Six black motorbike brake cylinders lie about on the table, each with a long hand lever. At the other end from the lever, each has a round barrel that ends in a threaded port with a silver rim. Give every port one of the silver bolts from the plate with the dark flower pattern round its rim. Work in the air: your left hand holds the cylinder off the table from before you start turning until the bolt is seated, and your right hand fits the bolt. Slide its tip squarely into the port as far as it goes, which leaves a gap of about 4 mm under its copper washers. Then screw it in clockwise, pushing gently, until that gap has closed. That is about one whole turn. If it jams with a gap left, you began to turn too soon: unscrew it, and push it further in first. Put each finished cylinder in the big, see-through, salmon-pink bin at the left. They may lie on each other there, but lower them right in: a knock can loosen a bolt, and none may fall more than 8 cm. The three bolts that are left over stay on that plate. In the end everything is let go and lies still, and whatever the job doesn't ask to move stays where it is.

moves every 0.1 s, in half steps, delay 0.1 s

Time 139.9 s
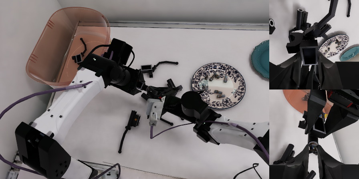C565 R485675328415511552540448576015 L477675330514594530547467582028

R503512493341516588490 L507498495497502494490
R503512491341516588490 L509498494497502494490
R500514490341514588490 L507500495
R496516491343514587490 L506500497
R494516491343512589490
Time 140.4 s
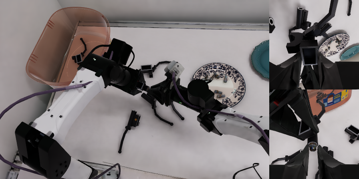C565 R487677329417511554553545572015 L478675329515594529547467582028

R492514489345512589490
R492512489344512591490 L505498503
R494510491342512592490 L507498505
R500500500500500500490 L509498504
R500500500500500500490 L511496504
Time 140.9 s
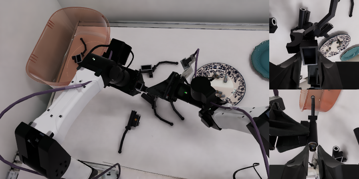C565 R486679328416513553522597511015 L477676329514595528546468583028

R500500498518498489490 L513496502
R499502496 L510498500
R499500496 L510498500
R499500494502498498516 L508498501
R499502494501498496516 L508498501
R499502494501498496515 L508498501
